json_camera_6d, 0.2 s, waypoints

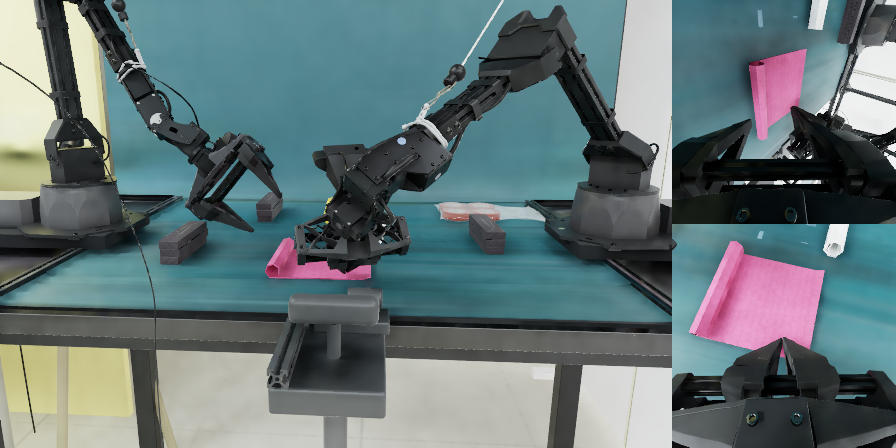R 15 61 800, -10 50 86, 98 -8 16, 0. L -119 -23 877, 76 65 1, 64 -75 -18, 67. Camera 265, 0 -97 -23
{"right": {"position": [0.015, 0.061, 0.800], "rotation": [-0.149, -0.864, 0.481, 0.984, -0.080, 0.161], "gripper": 0.000}, "left": {"position": [-0.119, -0.023, 0.877], "rotation": [0.110, -0.142, 0.984, 0.638, -0.749, -0.180], "gripper": 0.067}}

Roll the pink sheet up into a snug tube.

{"right": {"position": [0.034, 0.048, 0.791], "rotation": [-0.258, -0.846, 0.466, 0.933, -0.092, 0.348], "gripper": 0.000}, "left": {"position": [-0.082, -0.028, 0.866], "rotation": [0.072, -0.247, 0.966, 0.496, -0.832, -0.249], "gripper": 0.068}}
